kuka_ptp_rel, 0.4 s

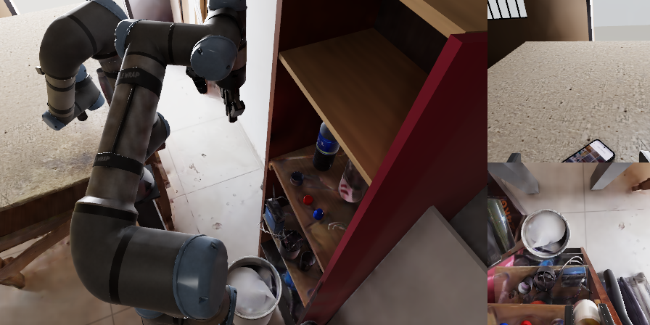R joints -32 -82 -77 -111 90 -120, 329 28 559, 0 0 -100, 3 100 0, 22. L joints 36 -98 -141 35 76 13, -157 800 337, -33 86 -39, 94 31 -11, 88. Camera 113 -574 1194, 23 56 -80, 92 -39 0

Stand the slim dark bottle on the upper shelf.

R: GRIP(0.1)
L: PTP_REL {A1 -3.93, A2 -11.02, A3 0.24, A4 12.59, A5 7.16, A6 -4.29}
